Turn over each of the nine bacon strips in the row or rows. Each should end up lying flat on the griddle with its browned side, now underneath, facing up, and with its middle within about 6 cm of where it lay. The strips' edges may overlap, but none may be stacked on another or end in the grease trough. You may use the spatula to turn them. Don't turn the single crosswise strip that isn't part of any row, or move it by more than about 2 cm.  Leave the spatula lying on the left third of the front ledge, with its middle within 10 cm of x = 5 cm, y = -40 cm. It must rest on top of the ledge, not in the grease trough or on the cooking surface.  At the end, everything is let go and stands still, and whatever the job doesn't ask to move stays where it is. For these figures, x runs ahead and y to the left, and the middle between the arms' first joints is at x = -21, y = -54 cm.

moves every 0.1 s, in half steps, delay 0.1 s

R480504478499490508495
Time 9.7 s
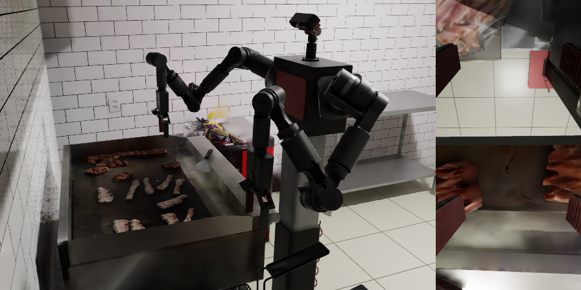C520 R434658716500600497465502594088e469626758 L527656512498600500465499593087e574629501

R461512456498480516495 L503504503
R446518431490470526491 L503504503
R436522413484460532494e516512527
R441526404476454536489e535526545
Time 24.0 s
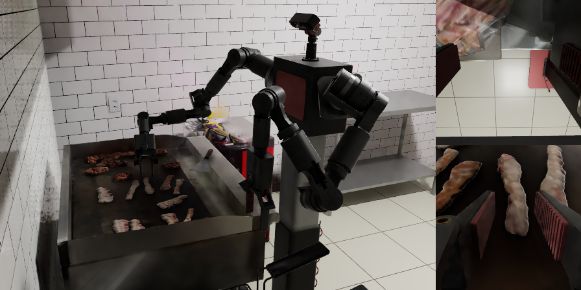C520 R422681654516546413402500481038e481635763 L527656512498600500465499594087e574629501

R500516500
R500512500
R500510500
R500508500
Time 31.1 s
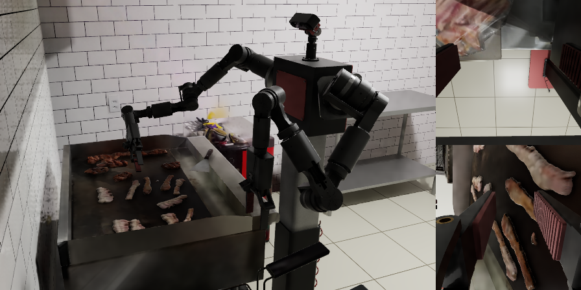C520 R415671652528546416459585533036e466622750 L527656512498600500465499594087e574629501

R489512494475462580505
R488512493475460580505
R489518496477460581500
R488520493479460582500
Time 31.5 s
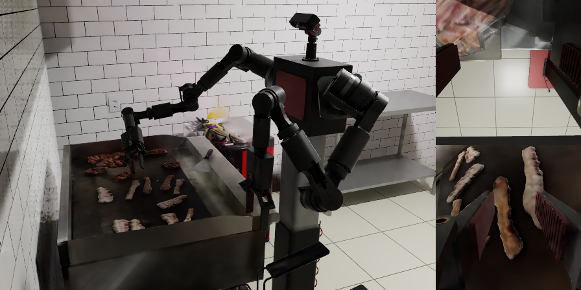C520 R412673651525546415410543497040e466623749 L527656512498600500465499594087e574629501

R491516495484470562500
R494512498488478545500
R496508499494490521500
hold
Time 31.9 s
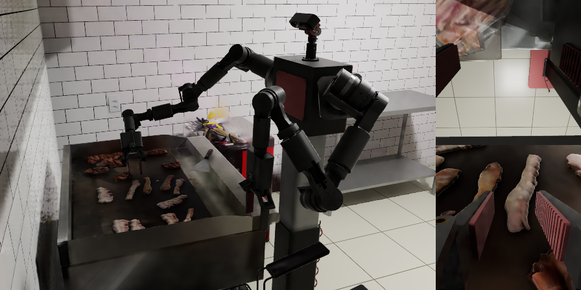C520 R410676651523547415403500474040e466623748 L527656512498600500465499594087e574629501

hold
hold
R502510488
R506520477500496500500
R506520477
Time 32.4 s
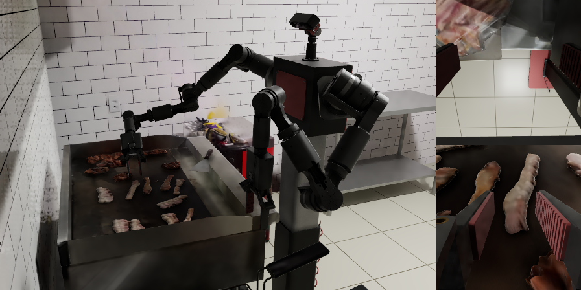C520 R410678649523547415403499474040e466622747 L527656512498600500465499594087e574629501

R504514478
R502516488
R501518496e490484479
R500516500e490484481
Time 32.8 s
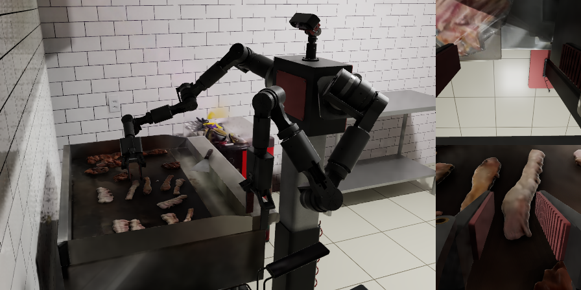C520 R411682646524547415404500473040e465620742 L527656512498600500465499594087e574629501

R500512500e491484484
R500508500e490486486
R500506500e492486486
R500504500501498498495e491488488
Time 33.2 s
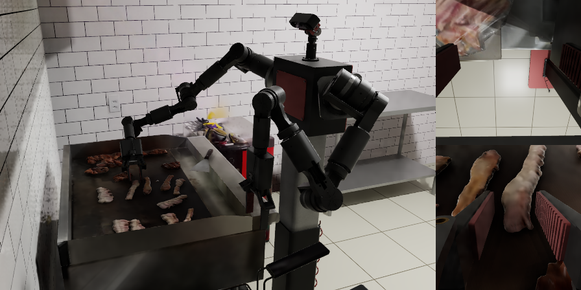C520 R411684646524547415404500473040e464619741 L527656512498600500465499594087e574629501

R501500498501498498495e493490491
R499498497500500500495e500500500
R500500500500500500495
R500500500500500500495
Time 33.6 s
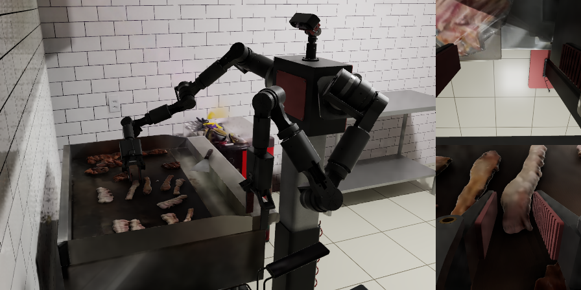C520 R411684646525546415404500472034e463617739 L527656512498600500465499594087e574629501

R500500500500500500495
R502500501500500500495
R502500501500500500495
R500500500500500500495
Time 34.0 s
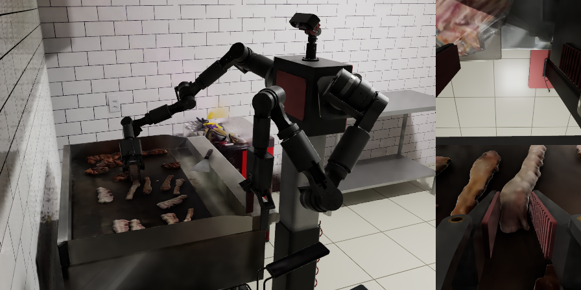C520 R411684646525546415404500472028e463617739 L527656512498600500465499594087e574629501

R500500500500500500495
R500500500500500500495
R500500500500500500508
hold
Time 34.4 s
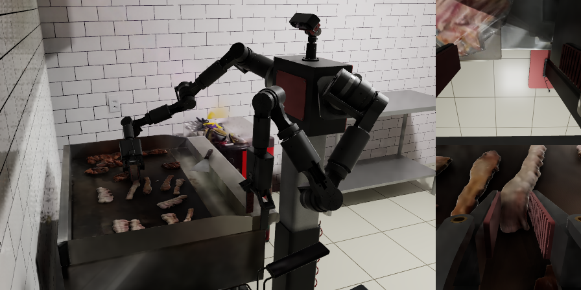C520 R411684646525546415404500472027e463618739 L527656512498600500465499594087e574629501

hold
hold
R500486500501504496500
R500470500501506492500
R501464498506520472500
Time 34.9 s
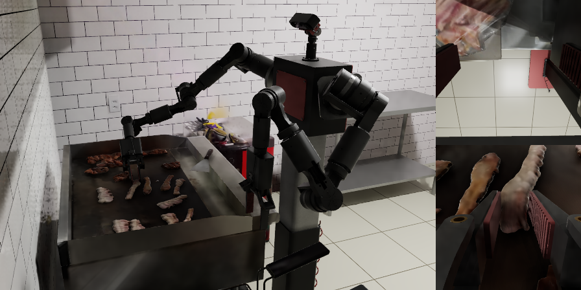C520 R411682646524547415403503474027e464620741 L527656512498600500465499594087e574629501

R498460495510536450500
R500454494510544438500
R501448492513550424500
R501446492511552423500
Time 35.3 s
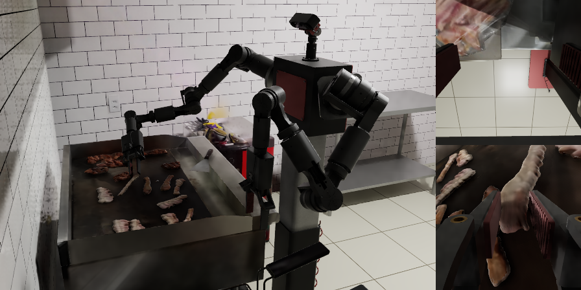C520 R411673644519545413412547505027e470627747 L527656512498600500465499594087e574629501

R499444491509552424500
R501446492507550424500
R498450493505550423500
R499452491502550420500e533530485
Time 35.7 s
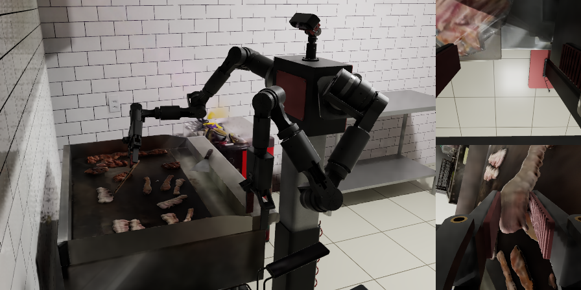C520 R411661642510542410466587537027e476633751 L527656512498600500465499594087e574629501

R499454491499550421500e536528477
R499462491497548420500
R499470491495548420500
R499482491493548419500
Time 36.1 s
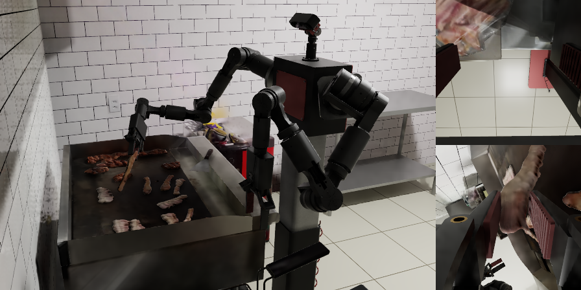C520 R411653640501539408541584536027e484639747 L527656512498600500465499594087e574629501

R500492489493546421500
R500504489489546419500
R500510489487546419500
R499520491488540428500e550518450
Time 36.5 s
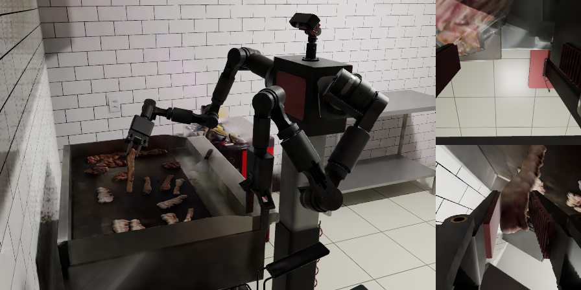C520 R410652638491536407591540506027e492644741 L527656512498600500465499594087e574629501

R501526492488534440500e546514449
R503532499491522461500
R502536505494510481500
R502544518499504491500
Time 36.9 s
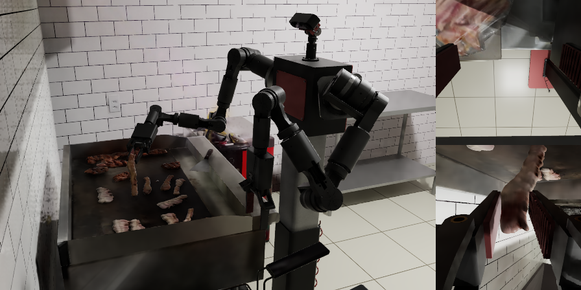C520 R410658637485534407599503485027e501647734 L527656512498600500465499594087e574629501

R504546529
R505552532505500498500
R505560532508502496500
R504562529511500500500
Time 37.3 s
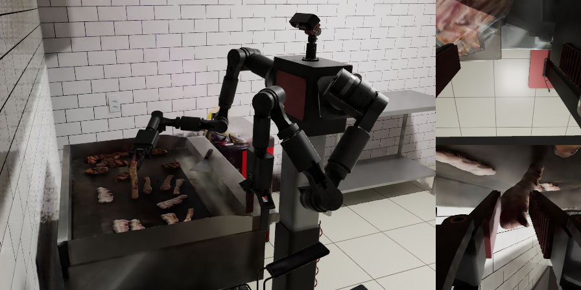C520 R411669644484537408599500483027e503648737 L527656512498600500465499594087e574629501

R504564525511500498500
R503552516511500498500
R503542510510500497500
R501520504504500499515
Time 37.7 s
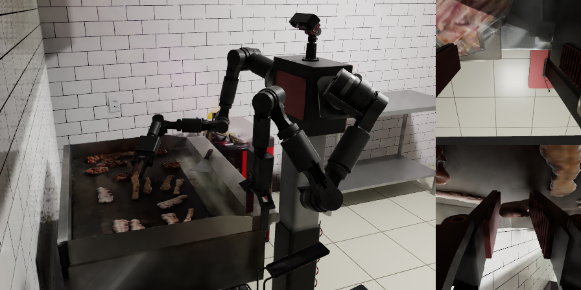C520 R412679647485543411599500483027e504649739 L527656512498600500465499594087e574629501

R499506502502500501515
R499500502500500500512
hold
hold
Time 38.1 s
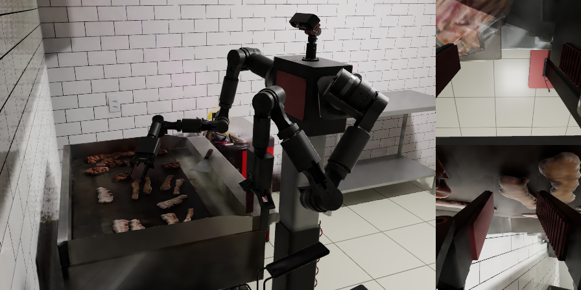C520 R412681647485545412599500483041e504649739 L527656512498600500465499594087e574629501

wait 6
R493478495509496522500
R488454491518490543500
R481462487529482566493
R475484487540474583493
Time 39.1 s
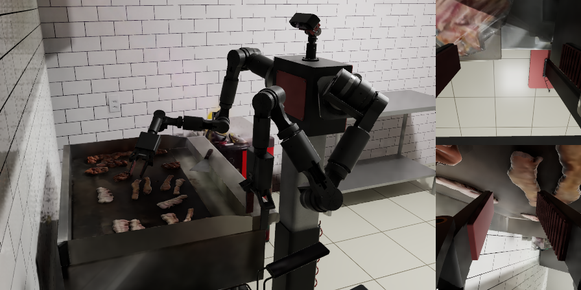C520 R410676646479549415597524490040e505649741 L527656512498600500465499594087e574629501

R478494485548470584488
R478494485551468581494
R476496485556464574491
R474496484559462571495e454480509
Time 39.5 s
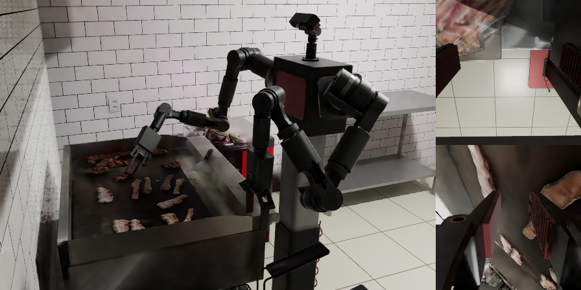C520 R405675644464560429563572528026e503649746 L527656512498600500465499594087e574629501

R470494483563456566491e438472501
R473498481567454561494
R473500481567450554490
R472504483569448549494
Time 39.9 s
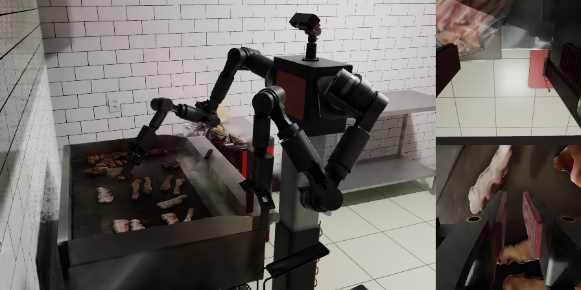C520 R399675640453570446509565576015e490642746 L527656512498600500465499594087e574629501

R469504485572444543494
R470506483574440538500
R474502484557454525493
R481500487539466514500
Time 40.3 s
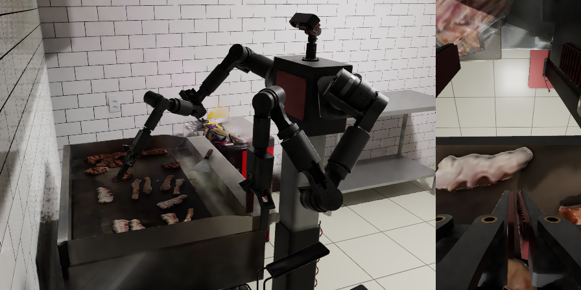C520 R394677637450579465459514590002e473629740 L527656512498600500465499594087e574629501

R489500494519482507500
R496496499
R500498500
hold
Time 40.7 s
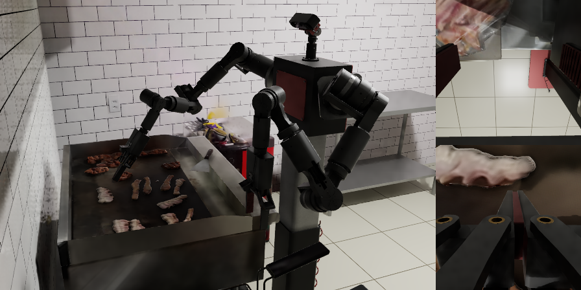C520 R391677637449581469449500586000e469623736 L527656512498600500465499594087e574629501

hold
R480504486
R460508475
R443508464
R432510458
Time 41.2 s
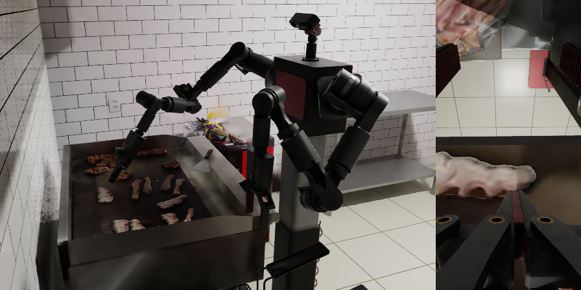C520 R386679634450581470449500586000e468620731 L527656512498600500465499594087e574629501

R433510461
R441510463
R459504472
R475500480
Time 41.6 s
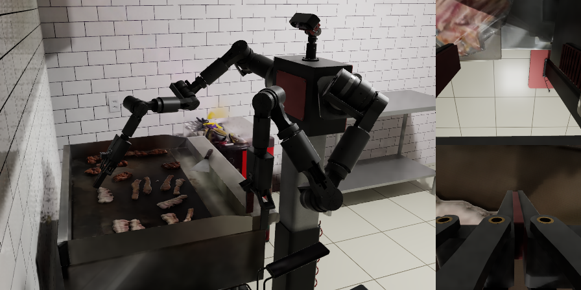C520 R373681626450581470449500586000e467613719 L527656512498600500465499594087e574629501

R488510491
R497516497
R500516500
R500512500
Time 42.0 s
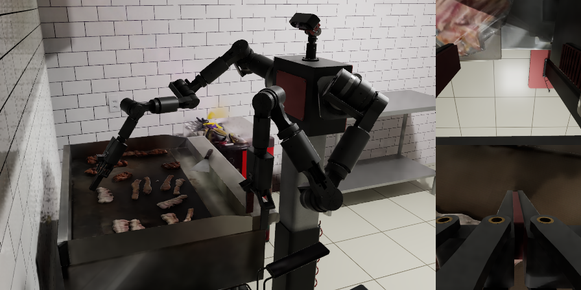C520 R370683624449581469449501586000e467610715 L527656512498600500465499594087e574629501

R500508500
R500506500
R509504503
R517502506
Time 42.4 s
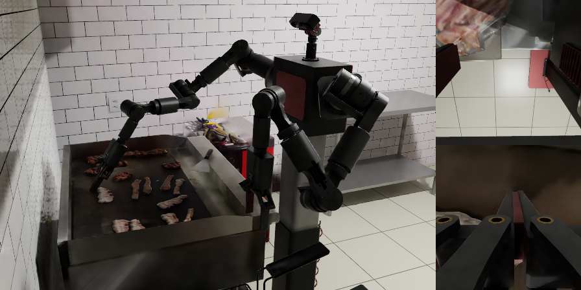C520 R371684624449581469449501586000e467611715 L527656512498600500465499594087e574629501

R527502512502506501500
R535502515502512501500
R540502513502514501500
R542502509500514500500
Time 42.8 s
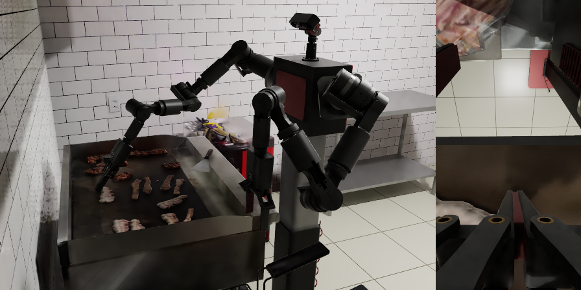C520 R376684626447581473455501589000e469615718 L527656512498600500465499594087e574629501

R544502503502514501500
R544502503502516501500
R544500497500514500500
R544500495500514500500
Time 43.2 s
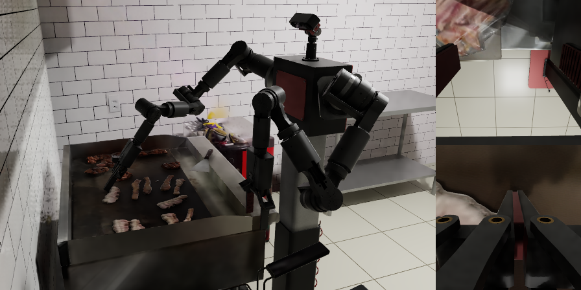C520 R385684628444581480467501594000e473619717 L527656512498600500465499594087e574629501

R536502496502512501500
R525502494502508501500
R510492497
R496484501
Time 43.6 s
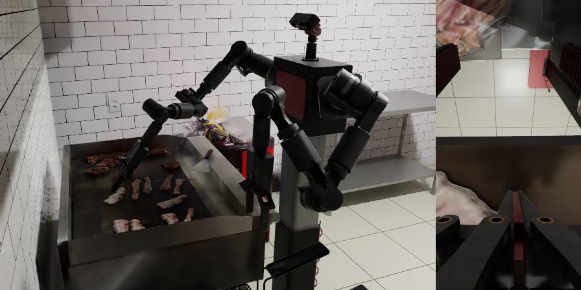C520 R391684627443580485474500597000e476621714 L527656512498600500465499594087e574629501

R493466502
R497452501
R499468497
R499490497
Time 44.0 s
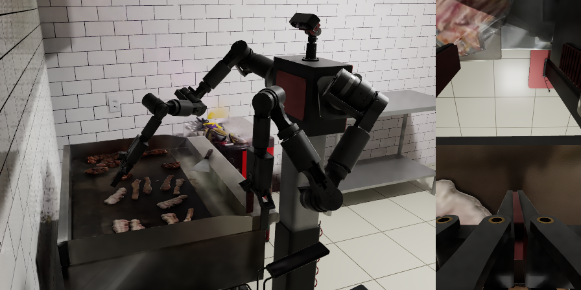C520 R391678627443581485474500597000e475619714 L527656512498600500465499594087e574629501

hold
hold
R504500501497480508514
R511500500495460513509
R515504505491442520523
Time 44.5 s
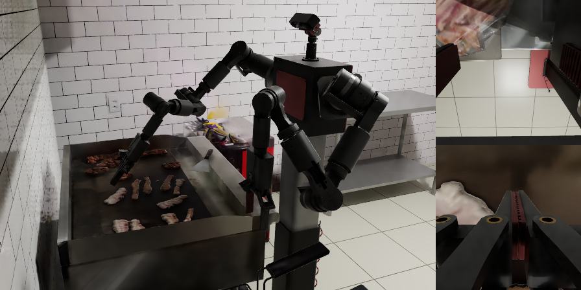C520 R392677626442578478464500593005e474621721 L527656512498600500465499594087e574629501

R519504505485430524515
R521508512480428520526
R520508514479428518517
R526512510479438510525
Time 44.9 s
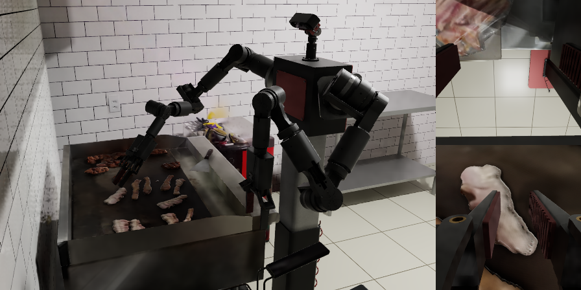C520 R397677624453564439420499560032e470625752 L527656512498600500465499594087e574629501

R503506514484466503517
R499508515488474498511
R507500505485468501500
R506496502482468498508e529546472
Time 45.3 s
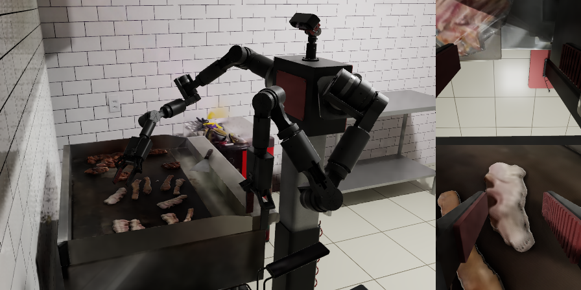C520 R400677625473554420405496530052e467619765 L527656512498600500465499594087e574629501

R508498501482468496508e523542449
R505496498488484493507
R499500497496498494500
hold
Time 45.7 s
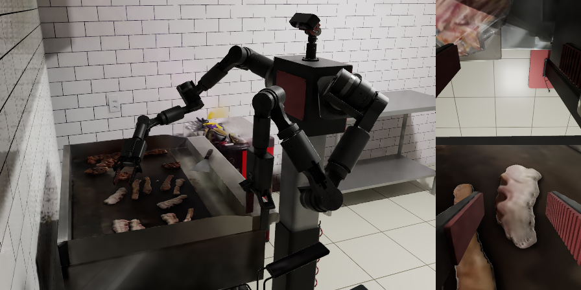C520 R401678626488547413401499513059e471625760 L527656512498600500465499594087e574629501

hold
hold
hold
R499510491
R499520480
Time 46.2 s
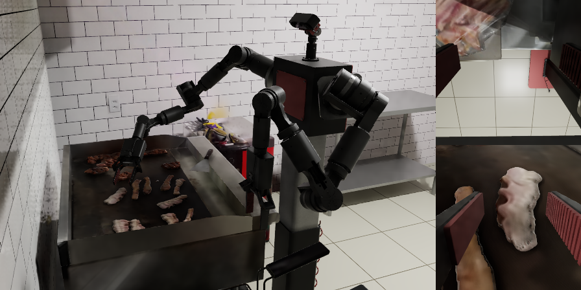C520 R401678626489547412401499512059e470625759 L527656512498600500465499594087e574629501

R499520478
R499516480
R497518490
R499518497
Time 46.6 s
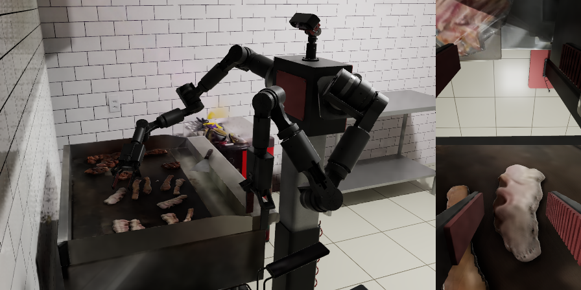C520 R400682622489547412401499513059e471627754 L527656512498600500465499594087e574629501

R500516500
R501512498
R501508498
R500506500
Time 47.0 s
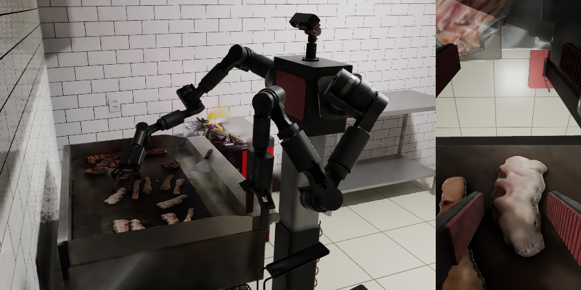C520 R400684622489547412401500513059e472627752 L527656512498600500465499594087e574629501

R500502500501500498495
R500500500501500498495
R502502501500500500495
R502502501500500500495
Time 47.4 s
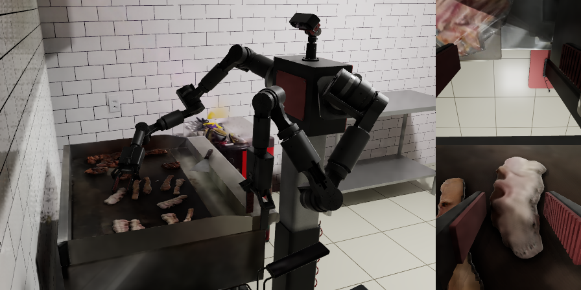C520 R400684621489546412401500513055e471627751 L527656512498600500465499594087e574629501

R502500501500500500495
R500500500500500500495
R500500500500500500495
R499500502500500500495
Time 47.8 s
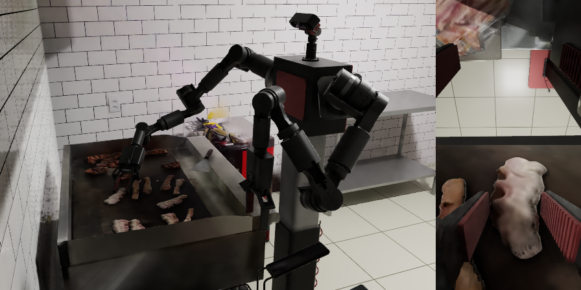C520 R400684621489546412401500513049e472627752 L527656512498600500465499594087e574629501

R500502500500500500495
R500502500500500500508
hold
hold
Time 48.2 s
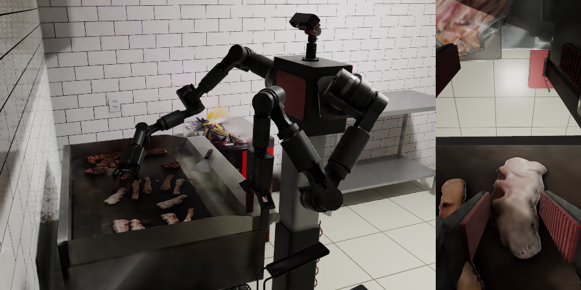C520 R400684621489546412401500513047e472627752 L527656512498600500465499594087e574629501

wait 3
R497486501499502496500
R497470501499506491500
R492464499493518466500
R486460497489530443500
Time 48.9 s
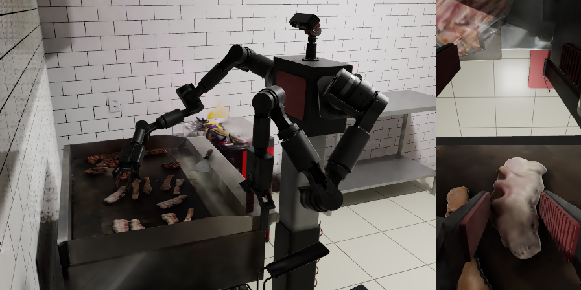C520 R400681621489546412402510517047e471626753 L527656512498600500465499594087e574629501

R479454499487538425500
R477450498484544415500
R476452496483544413500
R476458496484542411500e491492488
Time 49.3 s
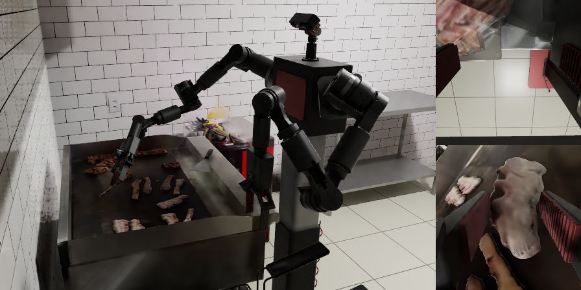C520 R396671621489543410444572541047e467623753 L527656512498600500465499594087e574629501

R477460494484542411500e493494485
R476464496484542411500
R478470496484540409500
R476474496484540409500
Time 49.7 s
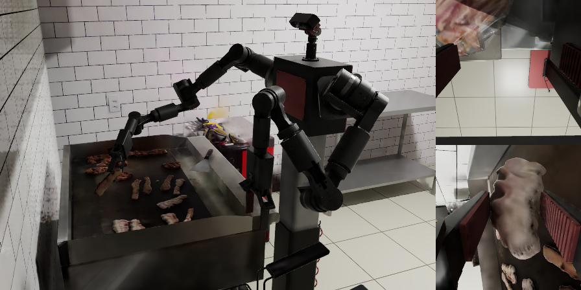C520 R392665620489540409511591539047e466621751 L527656512498600500465499594087e574629501

R476484496484540409500
R478494496484538409500
R476502496483538407500e501502462
R477508494483538407500e504502455
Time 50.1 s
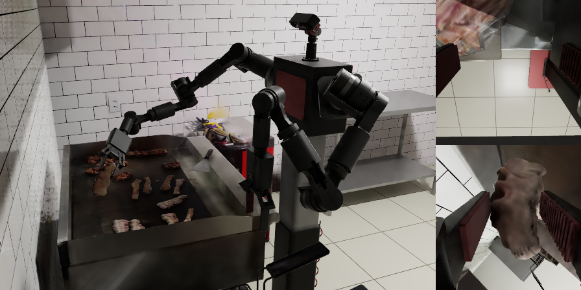C520 R386663620489537408584553511047e464618746 L527656512498600500465499594087e574629501

R481510493485532420500
R482512496487526431500
R487520500493518455500
R494526500496508477500
